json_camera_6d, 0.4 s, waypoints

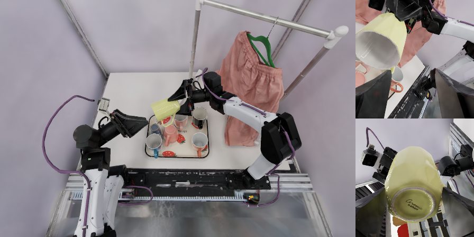R -21 -58 689, -98 12 18, 21 65 73, 77. L -133 7 607, 81 -57 18, 33 18 -93, 60. Camera 856, -3 -49 -87
{"right": {"position": [-0.021, -0.058, 0.689], "rotation": [0.032, -0.750, 0.661, 0.212, 0.652, 0.728], "gripper": 0.077}, "left": {"position": [-0.133, 0.007, 0.607], "rotation": [-0.492, -0.805, -0.332, 0.331, 0.180, -0.926], "gripper": 0.060}}

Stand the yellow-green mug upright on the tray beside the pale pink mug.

{"right": {"position": [-0.027, -0.060, 0.678], "rotation": [-0.030, -0.731, 0.681, 0.152, 0.671, 0.726], "gripper": 0.036}, "left": {"position": [-0.133, 0.007, 0.606], "rotation": [-0.490, -0.805, -0.333, 0.329, 0.183, -0.926], "gripper": 0.060}}
